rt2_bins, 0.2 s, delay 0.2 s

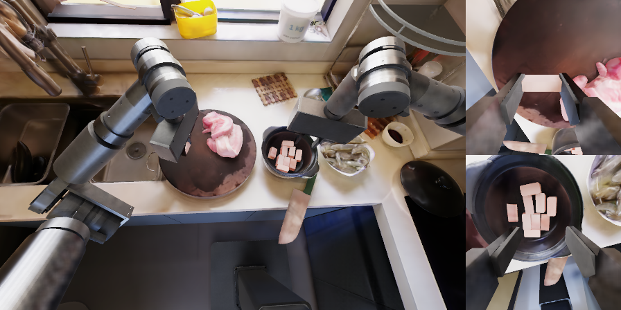R 502 -77 152, 3 -2 -100, -30 -95 1, 44. L 500 271 138, 0 1 -100, 95 -32 0, 33. Camera 249 172 654, 40 -6 -92, -4 -100 5

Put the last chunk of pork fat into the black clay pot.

0 112 123 147 127 126 128 115 128 120 145 128 128 128 154
